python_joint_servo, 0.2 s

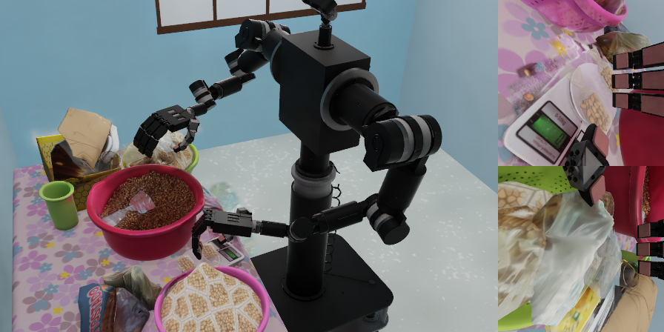R joints 107 -41 -115 -99 8 -9 28, 532 -371 192, 25 86 -44, 96 -29 -1, 94, tips -33 88 165, 14 188 209, 10 214 186, 11 233 155. L joints 85 99 95 76 58 26 148, 530 120 72, 24 -84 -49, -96 -28 1, 60, tips -25 -97 159, -22 -161 173, -27 -182 148, -27 -200 119. Torso joints 54. Base. Camera 1004 1442 1367, -35 -75 -56, -91 42 0
right.servo_j([1.867, -0.720, -2.004, -1.731, 0.136, -0.159, 0.487])
right.gripper.move(0.094)
right.move_thumb(-0.033, 0.088, 0.165)
right.move_index(0.014, 0.188, 0.209)
right.move_middle(0.010, 0.214, 0.186)
right.move_ring(0.011, 0.233, 0.155)
left.servo_j([1.475, 1.727, 1.661, 1.319, 1.004, 0.449, 2.575])
left.gripper.move(0.060)
left.move_thumb(-0.025, -0.097, 0.159)
left.move_index(-0.022, -0.161, 0.173)
left.move_middle(-0.027, -0.182, 0.148)
left.move_ring(-0.027, -0.200, 0.119)
torso.move(0.054)
base.move(0.000, 0.000, 0.000)

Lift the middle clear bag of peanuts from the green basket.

right.servo_j([1.838, -0.757, -1.992, -1.683, 0.113, -0.206, 0.464])
right.move_thumb(-0.033, 0.087, 0.165)
right.move_middle(0.009, 0.214, 0.185)
right.move_ring(0.010, 0.233, 0.155)
left.servo_j([1.499, 1.664, 1.791, 1.495, 1.113, 0.270, 2.366])
left.move_middle(-0.026, -0.183, 0.148)
left.move_ring(-0.027, -0.199, 0.119)
